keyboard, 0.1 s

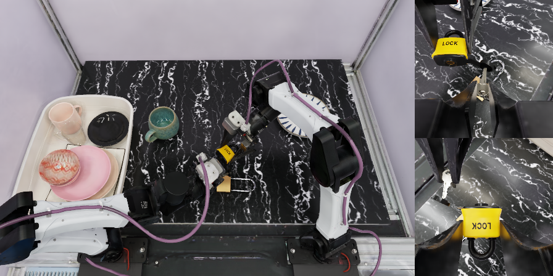R 45 785 421, -73 47 -50, -61 -11 79, 47. L 17 783 342, 77 28 58, 58 10 -81, 18. Camera 962, -2 86 51, 100 2 0

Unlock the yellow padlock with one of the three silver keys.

R> x44 L> x18
